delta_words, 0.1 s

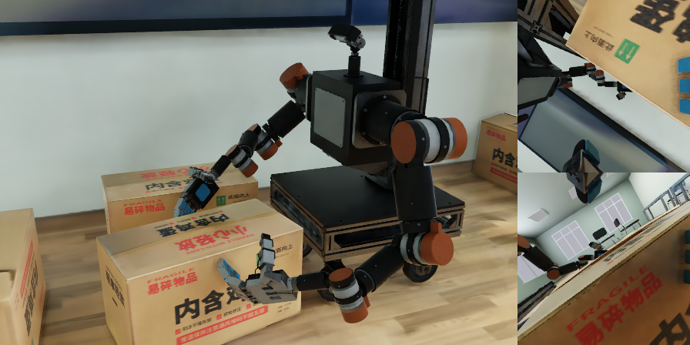R -194 722 1728, 59 -15 -79, 23 -91 34, 142, tips -102 -34 150, -167 -204 124, -138 -223 121, -108 -240 120. L -5 738 1357, 7 -42 90, -50 77 40, 143, tips -104 36 147, -155 202 129, -126 220 127, -94 234 127. Camera 1111, 0 34 94, 100 0 0

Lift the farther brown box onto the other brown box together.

R down 2 near 2 tipaway 0t500500500i500500500m500500500r500500500 L up 1 away 1 tipaway 0 open 2t500500500i500500500m500500500r500500500
